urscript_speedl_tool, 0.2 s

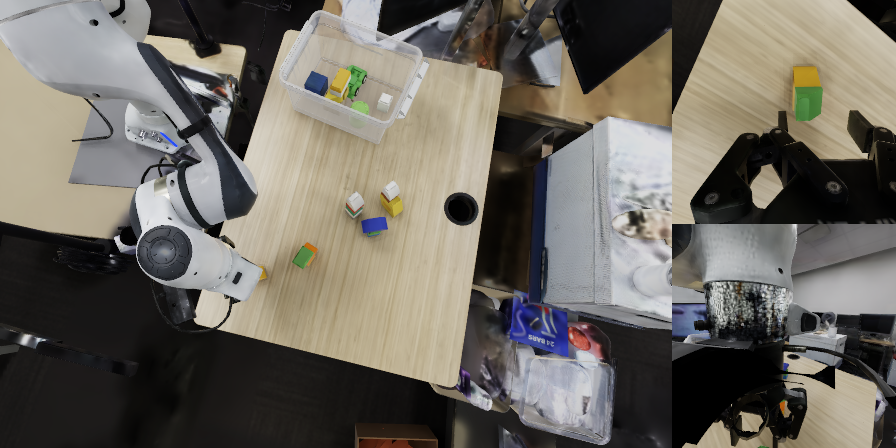R -216 763 58, 1 100 0, -35 0 94, 60. Camera 876, 0 98 22, 100 0 0

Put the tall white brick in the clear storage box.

speedl(in_tool([-0.002, -0.001, 0.130, 0.00, -0.01, 0.00]), a=5)
rq_move(79)
